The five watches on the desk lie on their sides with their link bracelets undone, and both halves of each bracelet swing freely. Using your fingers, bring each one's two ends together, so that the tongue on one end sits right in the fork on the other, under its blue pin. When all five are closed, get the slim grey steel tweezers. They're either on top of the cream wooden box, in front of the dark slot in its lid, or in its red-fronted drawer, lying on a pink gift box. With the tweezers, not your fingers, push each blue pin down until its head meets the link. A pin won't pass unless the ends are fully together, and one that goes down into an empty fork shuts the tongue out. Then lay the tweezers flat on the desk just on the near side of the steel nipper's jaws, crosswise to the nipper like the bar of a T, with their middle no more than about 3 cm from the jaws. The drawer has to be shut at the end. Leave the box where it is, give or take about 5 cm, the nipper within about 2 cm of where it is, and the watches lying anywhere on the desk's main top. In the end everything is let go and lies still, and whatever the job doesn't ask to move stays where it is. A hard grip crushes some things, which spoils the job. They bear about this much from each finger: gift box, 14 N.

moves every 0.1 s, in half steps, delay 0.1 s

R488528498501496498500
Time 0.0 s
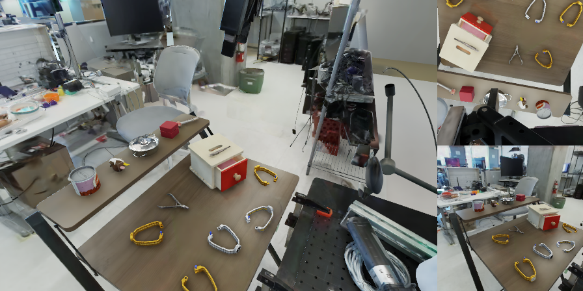C534 R506527365482598513468506406089e622455298

R475554499499492496500
R465578498499488496500
R456592499500486494500
R454596500500486494500
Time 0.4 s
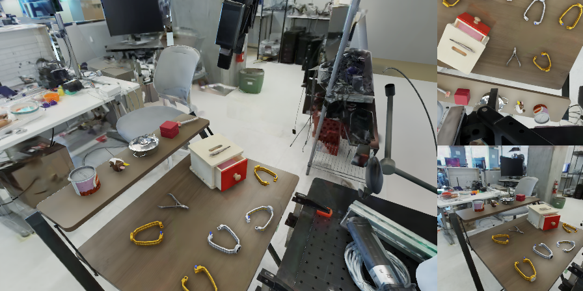C534 R503534364483598511470506405089e619455299

R464570501501488496500
R466568502501488496500
R466568502501486498500
R462578501501484496500
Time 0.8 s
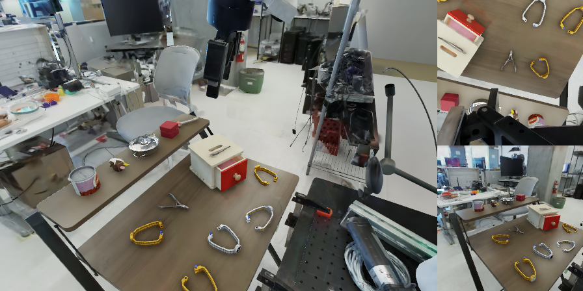C534 R498546364486598510476506403089e611454304

R468562501501488498500
R465568500501488496500
R463572499501486496500
R458580500501484496500
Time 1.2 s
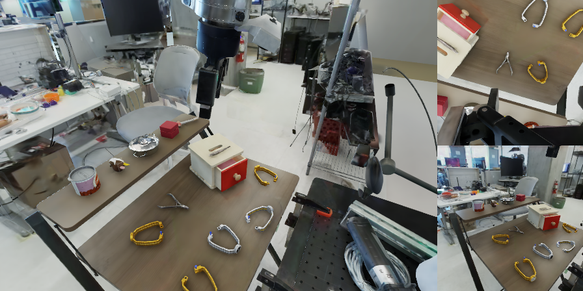C534 R493558363487599508482506402089e603455308

R464562501501488498500
R461566503501488498500
R459568504501486496500
R453576504501484496500
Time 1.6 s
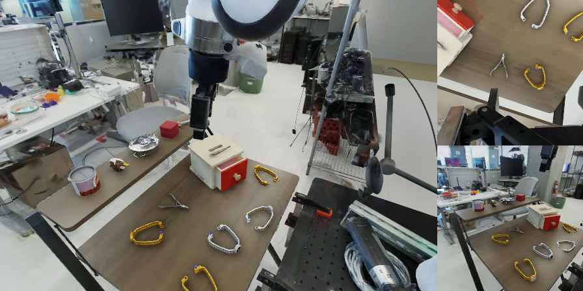C534 R489569362489599507487506401089e595457311

R459560504501488496500
R455564505501488496500
R452568506501486498500
R448578505499484497500
